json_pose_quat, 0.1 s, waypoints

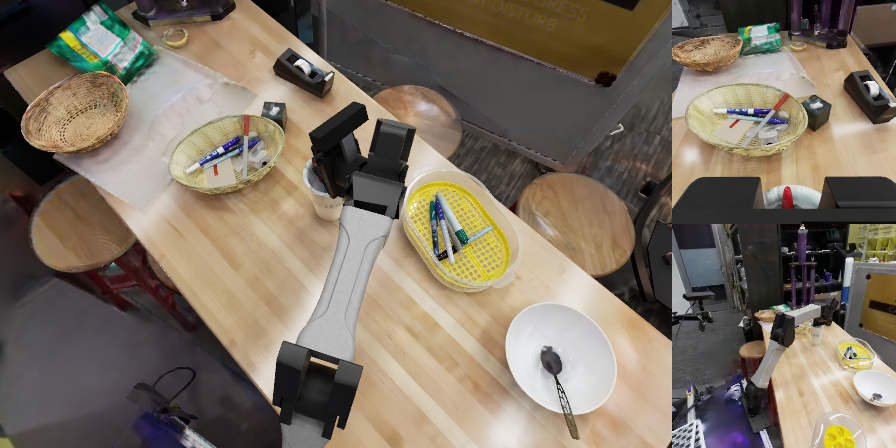R 508 239 124, 24 87 -42, 96 -28 -3, 9. Camera 157 0 786, 37 22 -90, 51 -86 0
{"arm": {"position": [0.508, 0.239, 0.124], "rotation": [0.333, -0.680, -0.498, -0.424], "gripper": 0.009}}

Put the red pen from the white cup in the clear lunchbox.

{"arm": {"position": [0.510, 0.244, 0.148], "rotation": [0.328, -0.678, -0.496, -0.431], "gripper": 0.003}}
